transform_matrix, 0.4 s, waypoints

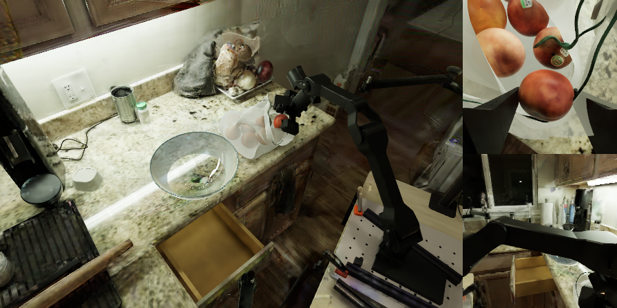R 500 -272 66, 44 -1 -90, 41 -89 21, 63. Camera 169 588 825, 38 -58 -72, -83 -55 0
matrix: 0.798 0.409 0.443 0.500 0.461 -0.887 -0.012 -0.272 0.388 0.214 -0.896 0.066; gripper: 0.063

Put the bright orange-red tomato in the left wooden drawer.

matrix: 0.864 0.089 0.496 0.490 0.153 -0.984 -0.089 -0.268 0.480 0.153 -0.864 0.114; gripper: 0.060
